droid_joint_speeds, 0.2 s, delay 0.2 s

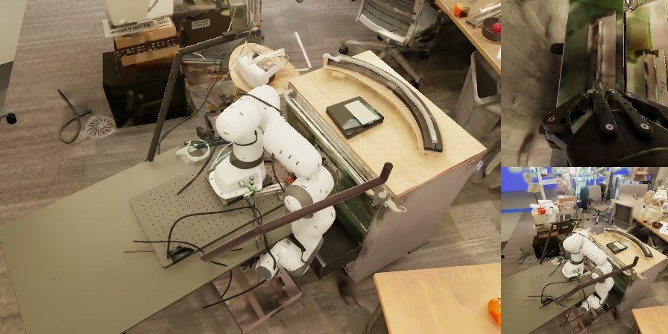R joints -73 100 -9 -98 79 110 -99, 108 142 -473, -55 71 -44, -8 47 88, 7. Camera 895 -504 1239, -54 31 -78, 50 87 0

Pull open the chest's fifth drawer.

[-0.14, -0.01, 0.02, -0.01, -0.12, 0.07, -0.01, 1.00]
